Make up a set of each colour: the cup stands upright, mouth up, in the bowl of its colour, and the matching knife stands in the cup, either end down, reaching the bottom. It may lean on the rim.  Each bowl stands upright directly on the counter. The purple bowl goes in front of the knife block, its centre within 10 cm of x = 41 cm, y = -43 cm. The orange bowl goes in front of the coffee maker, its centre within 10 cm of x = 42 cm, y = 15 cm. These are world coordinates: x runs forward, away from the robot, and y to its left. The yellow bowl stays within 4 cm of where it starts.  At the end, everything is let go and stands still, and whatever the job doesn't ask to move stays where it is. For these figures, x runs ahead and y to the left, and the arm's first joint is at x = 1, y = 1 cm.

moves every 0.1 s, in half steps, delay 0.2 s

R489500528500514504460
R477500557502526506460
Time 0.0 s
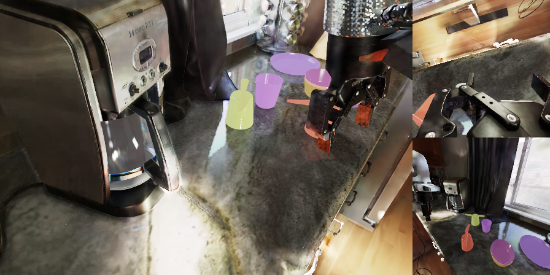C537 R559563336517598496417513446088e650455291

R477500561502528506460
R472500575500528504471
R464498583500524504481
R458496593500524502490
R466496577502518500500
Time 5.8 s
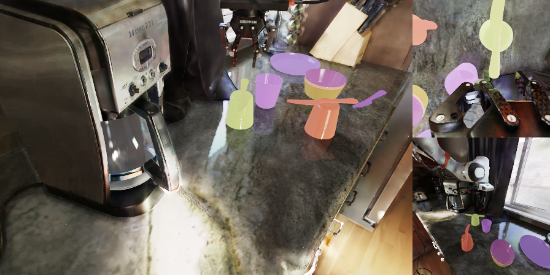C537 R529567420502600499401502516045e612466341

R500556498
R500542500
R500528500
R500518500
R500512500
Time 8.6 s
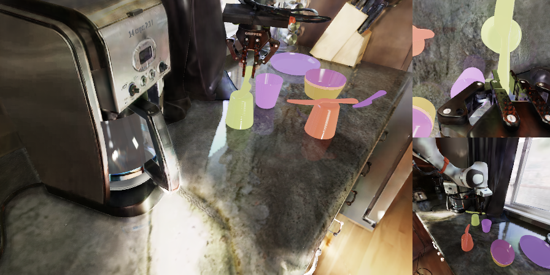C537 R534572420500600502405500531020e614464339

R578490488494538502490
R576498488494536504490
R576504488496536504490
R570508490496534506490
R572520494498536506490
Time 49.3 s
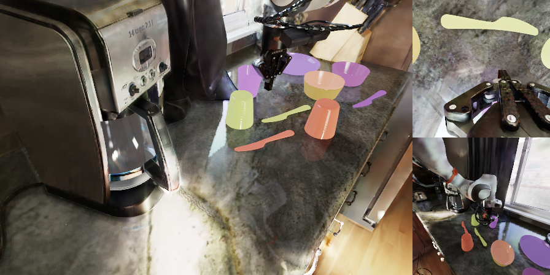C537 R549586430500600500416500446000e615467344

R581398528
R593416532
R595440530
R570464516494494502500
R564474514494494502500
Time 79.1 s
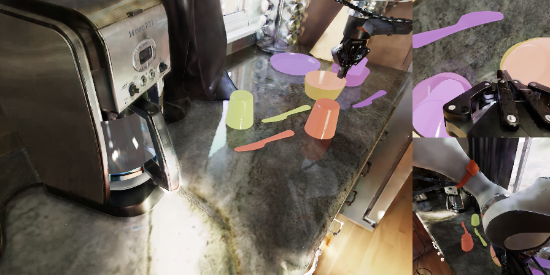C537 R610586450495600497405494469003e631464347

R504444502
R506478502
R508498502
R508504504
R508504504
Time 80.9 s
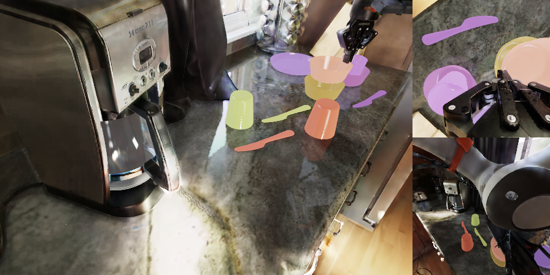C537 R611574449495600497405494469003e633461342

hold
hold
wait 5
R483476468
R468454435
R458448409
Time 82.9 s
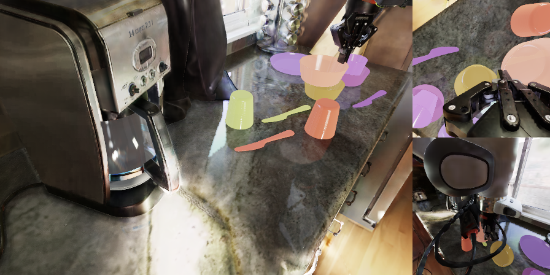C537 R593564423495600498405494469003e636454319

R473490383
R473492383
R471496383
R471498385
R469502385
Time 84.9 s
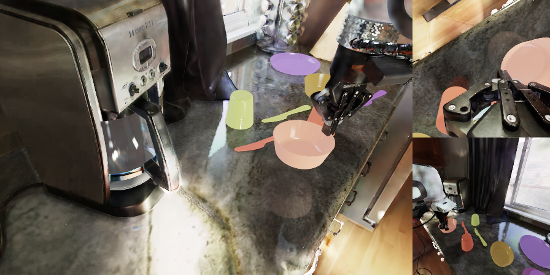C537 R567579364494600499405494468003e645454293

R504534488
R504532488
R506528488
R506526488
R506526488
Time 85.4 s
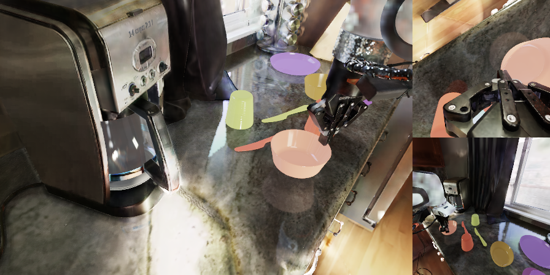C537 R566584363494600499405494469003e642453296

R506522488
R506520488
R506518488
R508514488
R508512488
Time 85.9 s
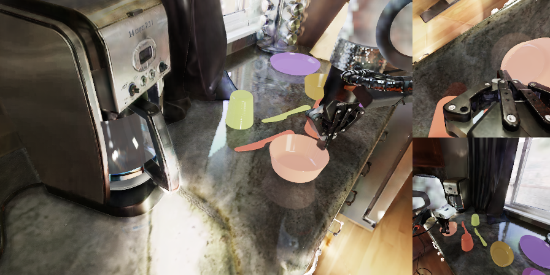C537 R566587363494600499405494469003e640453298

R508510488
R508508488
R508508488
R508508488
R508506490
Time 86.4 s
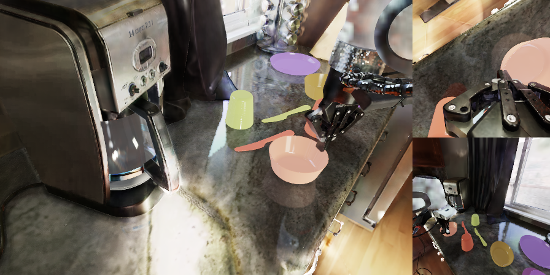C537 R566588363494600498405494469003e640453299

R508502496
R510500498
R510500498
R510500498
R508500500
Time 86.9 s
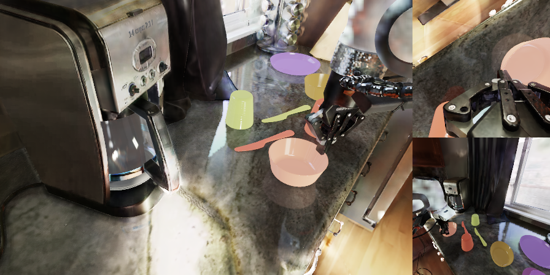C537 R566589362493600498405493471003e639453299

R506500500
hold
hold
hold
hold
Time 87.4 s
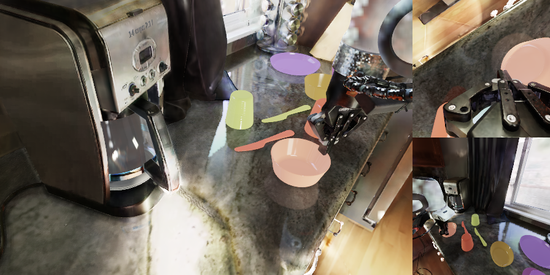C537 R567589362493600498405493470003e640453298

hold
R498498500498500500524
R498498500498500500524
R500474500498500500521
R500450502498500500512
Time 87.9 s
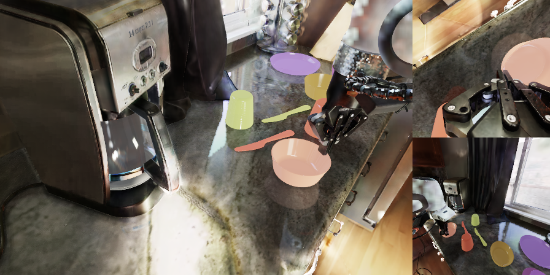C537 R567589362493600498405493470010e640453297

R492438512488510496540
R483434522478522493540
R467440547470532493540
R450452567466538491540
R451472559472530493540
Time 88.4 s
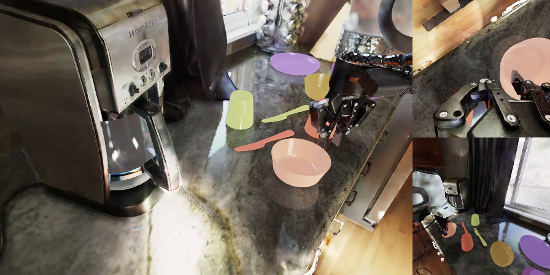C537 R568582362496600492404494474038e641453296

R444488567470528493536
R440494573470528493527
R436492580470530493517
R430492590470530495508
R428496594468530495500
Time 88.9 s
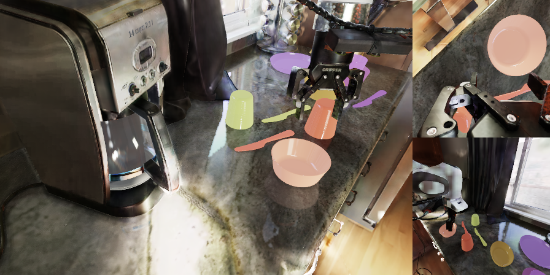C537 R562576372497597477401494490084e634453308

R428498598468530495500
R444504577476522495500
R444508579476522495500
R442508579476524495500
R434504588474528495500
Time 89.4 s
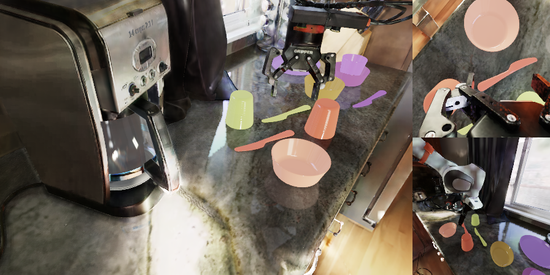C537 R552573385493593463400494505088e625457326

R448506575478522495500
R448512579476524495500
R446516583474526497500
R442516587472528497500
R456518571478522495500
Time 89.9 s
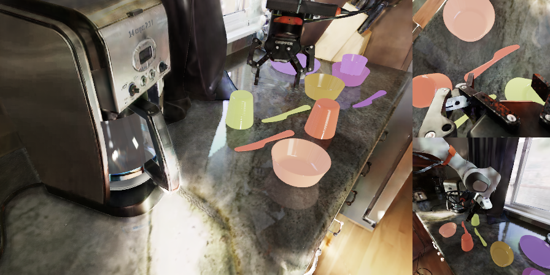C537 R544572396487587452402495517088e619463341

R460524565478522495500
R461526557478522497500
R463526555480522496500
R469526551480520494500
R475526545484518494500
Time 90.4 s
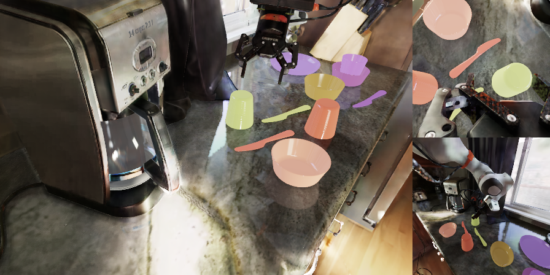C537 R537572406479580444404495529088e616472353

R479528537484518494500
R483530530484518494500
R487530526482518494500
R487532524482518494500
R489534524482518496500
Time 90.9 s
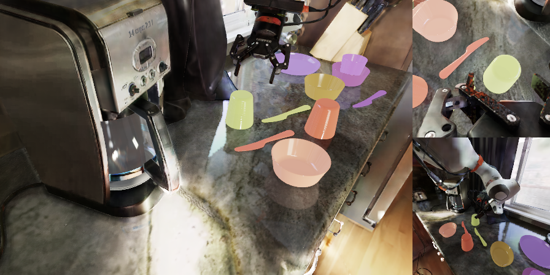C537 R533574411472574439407496537088e614478360

R489532522484516494500
R492528518488512492500
R494524514492510492500
R494520512494508492500
R494518510494506490500
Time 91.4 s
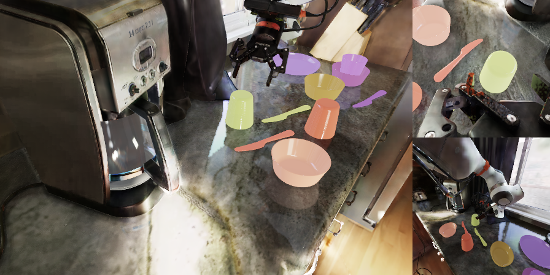C537 R532576413467569436410496543088e614482363

R496518510496506490500
R496518510496504492500
R498516506498502494500
R500512504
R502506502
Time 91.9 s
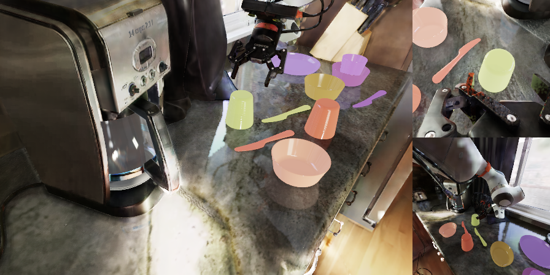C537 R531577414466568435411499545088e614484365

hold
R504498500
R506498500
R506498498
R506500498
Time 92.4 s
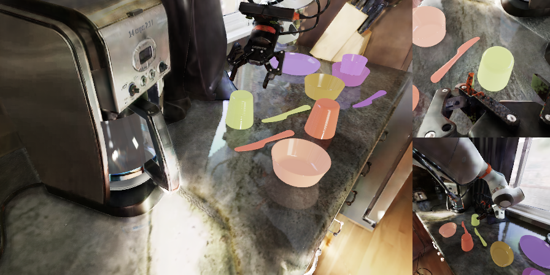C537 R531579415467568434411500546088e613485366

R506500498
R504498498
R504498498
R502498498
R502498498
R502498496
R502498496
R502498496
R502498496
R502500496
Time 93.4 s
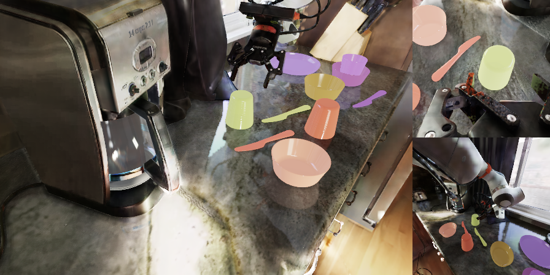C537 R531579415467568435411501545088e613485366

R502500496
hold
hold
hold
hold
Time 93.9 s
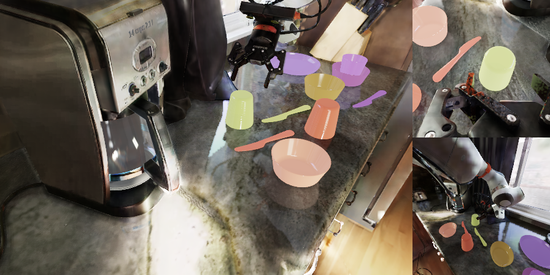C537 R532578414467568435411501545088e613485365

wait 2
R490520482
R479540463
R467558445
R469548453
R469542455
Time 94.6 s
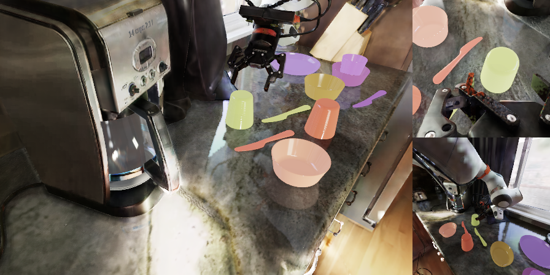C537 R531581412468568434411502545088e612485365

R471536463
R475526473502504504500
R477520479500504506500
R480510486500506506500
R482504494500506506500
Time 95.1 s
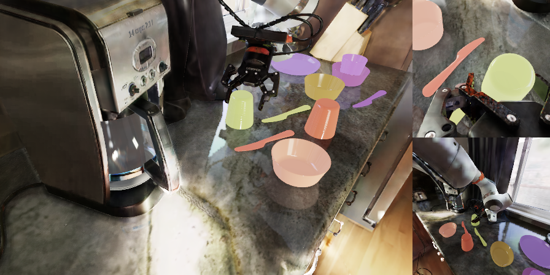C537 R528589404470569434410503544088e610484363

R484498498500506506500
R484496500500504506500
R484496500500504506500
R484496500500504506500
R488498500500504506460
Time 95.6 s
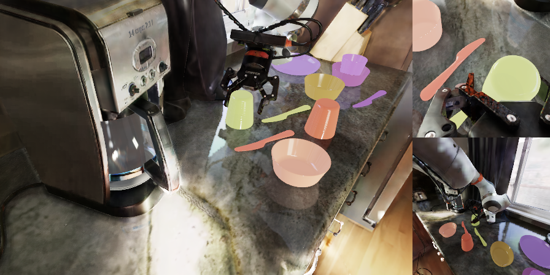C537 R527591402470569434410503544088e610484363

R492500500500502504460
R496500500500500502460
R498500500500500500460
R498500500500500500460
R500500500500500500460
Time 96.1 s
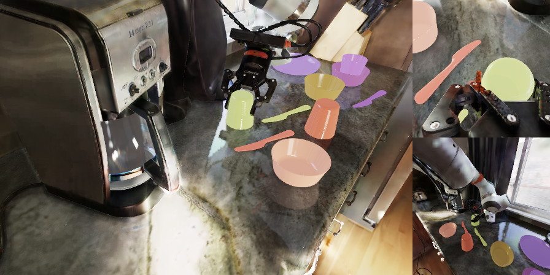C537 R525591402467568435411501546066e610484363

R500500500500500500460
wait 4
R502490504514502492490
R504480508528506485490
R510472512539508477490
R522466513543508471490
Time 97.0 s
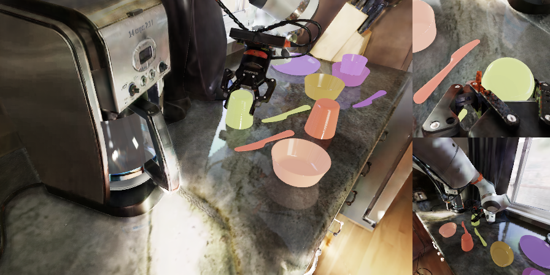C537 R525591403467570437411499546066e610482361

R532466519545508467490
R541472527547508467490
R547480535545510467490
R549486539545510467490
R551490545545510467490
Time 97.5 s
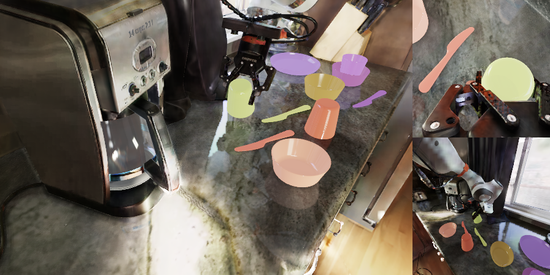C537 R525585407475588460413498550066e610473350

R549492549545512467490
R547496551545512467490
R547498553543512467490
R545502555543510467490
R545504557543510467490
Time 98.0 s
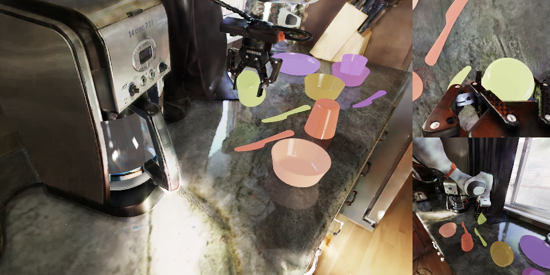C537 R532583415490598486416499554066e611467342

R543506557543510467490
R541508557545510467490
R537510555545510467490
R533516555545510467490
R527522553543510467490
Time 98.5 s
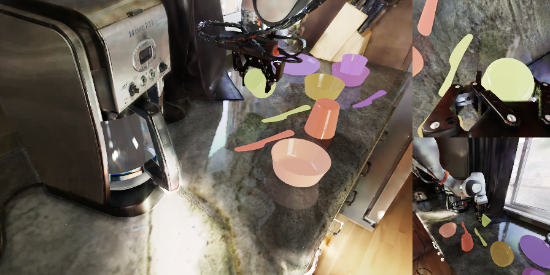C537 R541584425512598515419500559066e608467339

R521528553543510465490
R519532552543510465490
R515530548541510465490
R507520544533508471490
R501514540531508473490
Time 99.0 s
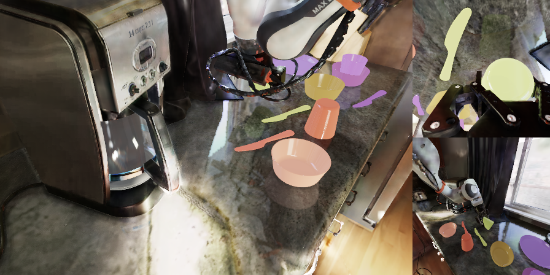C537 R547589431531588537422500563066e602469337

R499510538529506475490
R497510536529506475490
R495510534527506475490
R493510532522504481490
R491508532518502486490
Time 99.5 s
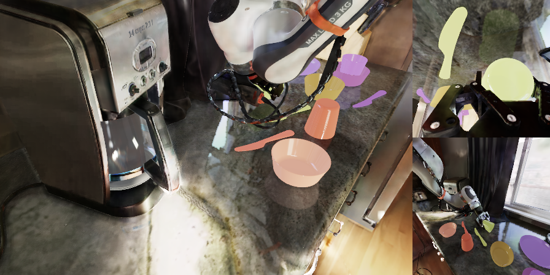C537 R549593433543577548425501566066e595474337

R493504532514500490490
R495500530512500492490
R495496528512500492490
R493496526510500492490
R493496524510500492490
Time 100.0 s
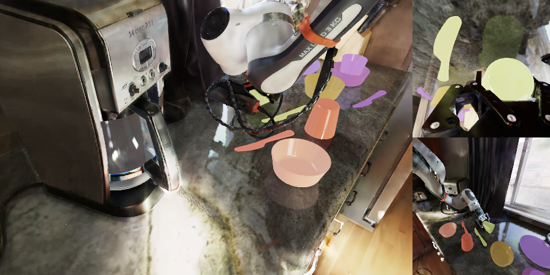C537 R549595433546573550426501567066e591477337

R493496524510500494490
R493496524510500494490
R492496520508500494490
R494498514506500496490
R496498508
hold
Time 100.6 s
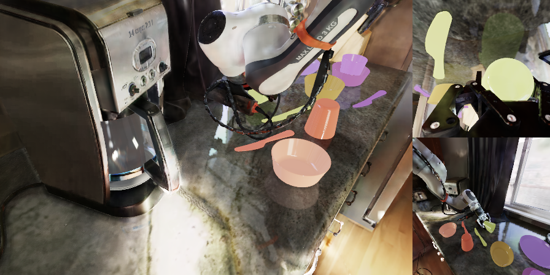C537 R548595436548570553426500567066e590478337

hold
R502498498
R502498498
R502498496
R502498496
R502498496
R502498496
R502498496
R502498496
R502498496
R502498496
R502498496
R502498496
R502500496
R502500496
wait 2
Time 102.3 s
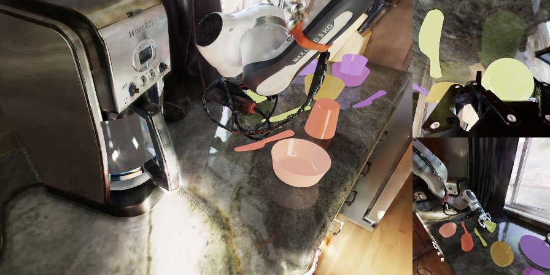C537 R548595437548569554426500567066e589479338

hold
hold
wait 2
R498502500500500500522
R498502500500500500522
R500502500500500500522
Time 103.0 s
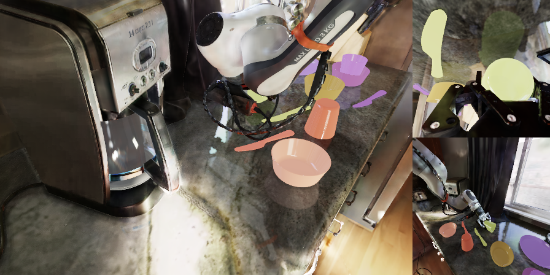C537 R548595437548569554426500567066e589479337

R500502500500500500515
R500502502500500500505
hold
hold
hold
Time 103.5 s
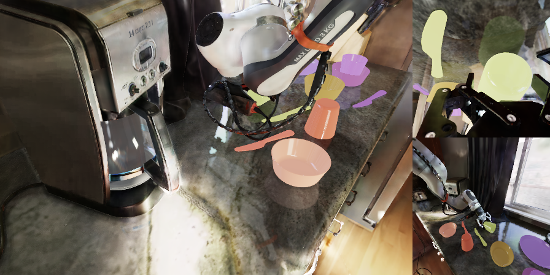C537 R548595436548569554426500567088e590479338

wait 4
R500502502486500510500
R500504500475500523500
R500502500463500533500
R504496500457500537500
R506490498455498539500
R504490492453498539500
R502492490455498539500
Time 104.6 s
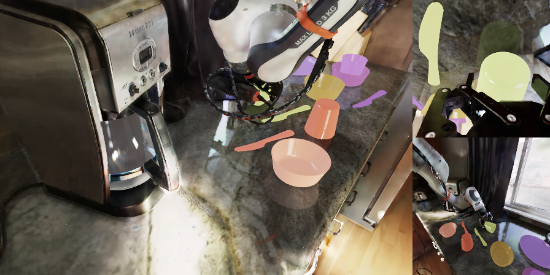C537 R548596438538583541427500568088e595476341

R500494490455496541500
R498496490457496541500
R498498492457496541500
R498498496457498541500
R496496498457498541500
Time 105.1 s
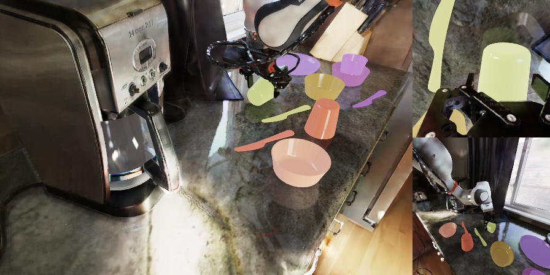C537 R549595438516598515426501568088e605473347

R496496502457498539500
R494496504455498539500
R488498506455498539500
R484504510455498541500
R480508510455498541500
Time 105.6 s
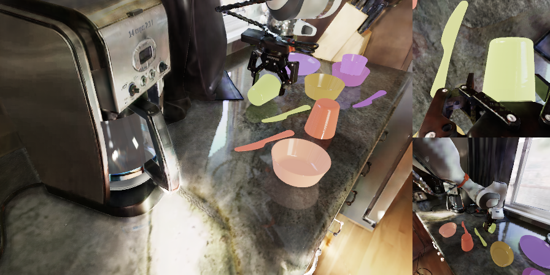C537 R551594437491599490426501568088e614473354

R480508512455498543500
R476508511453498543500
R474506511453498543500
R474506513467498533500
R474506515481500522500
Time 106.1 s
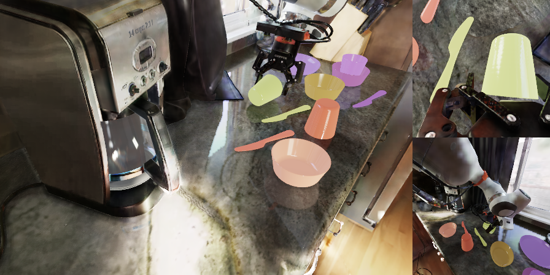C537 R552594435470588463426502567088e619480363

R474502513490500514500
R474498507494500510500
R478494507494500508460
R484496506494500506460
R492500508496500504460
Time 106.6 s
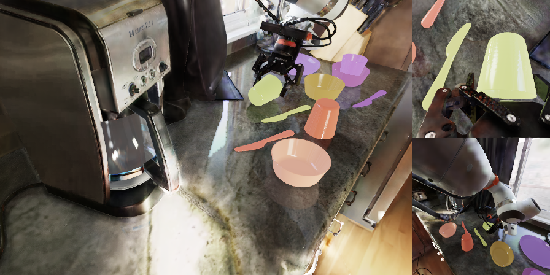C537 R551596436462581456425501566088e622485369

R496506508498500504460
R500506504498500502460
R502506502500500500460
R504506502
R504506502
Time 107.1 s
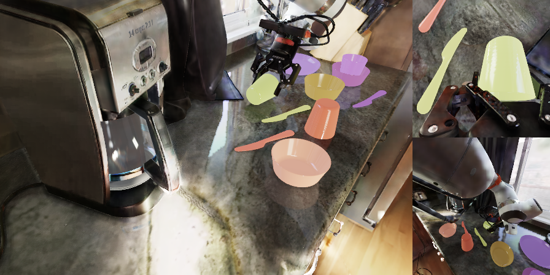C537 R548594437459579453425501566075e621487370

R504506500
R504506500
R510484502514504488490
R516462504525506475490
R532442505537510465490
R544422497541512457490
R562410490543512455490
